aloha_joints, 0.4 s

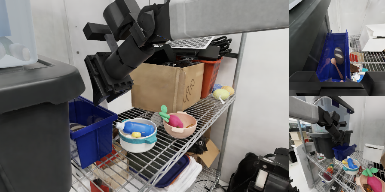R joints 5 132 125 -31 -4 4, 608 68 185, 78 13 -61, 10 -99 -9, 39. Camera 241 291 358, 65 -67 -36, -72 -70 0
[0.089, 2.297, 2.176, -0.534, -0.062, 0.066, 0.53]

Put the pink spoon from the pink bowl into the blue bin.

[0.030, 2.073, 2.007, -0.553, -0.097, 0.062, 0.65]
